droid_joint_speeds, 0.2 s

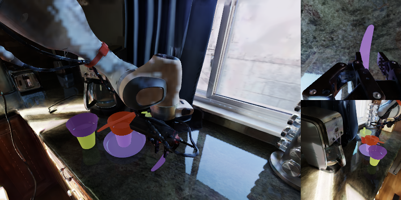R joints 2 13 -21 -124 7 137 -31, 530 -177 63, 0 0 -100, -13 99 0, 32. Camera 204 -396 487, 68 57 -47, 64 -77 0

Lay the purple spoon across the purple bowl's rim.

[-0.02, 0.00, 0.02, -0.01, -0.01, 0.01, 0.00, 0.64]
